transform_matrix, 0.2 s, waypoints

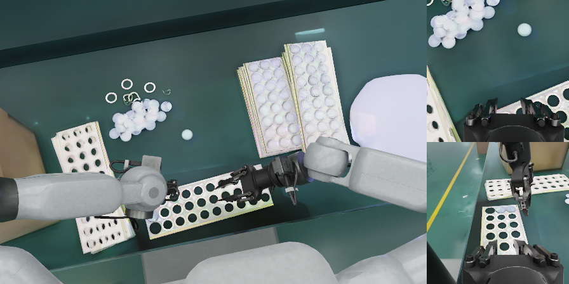R 274 -49 95, -3 78 -62, 100 3 -1, 31. L 337 92 55, 24 -7 -97, -31 -95 0, 43. Camera 116 -1 1208, 26 -5 -96, -19 -98 0
right matrix: -0.012 1.000 -0.027 0.274 0.620 0.029 0.784 -0.049 0.785 -0.008 -0.620 0.095; gripper: 0.031
left matrix: 0.922 -0.305 0.237 0.337 -0.296 -0.952 -0.074 0.092 0.249 -0.002 -0.969 0.055; gripper: 0.043

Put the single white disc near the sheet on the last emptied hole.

right matrix: -0.017 1.000 -0.017 0.274 0.618 0.023 0.786 -0.050 0.786 0.003 -0.618 0.095
left matrix: 0.909 -0.324 0.262 0.392 -0.313 -0.946 -0.085 0.060 0.276 -0.005 -0.961 0.055
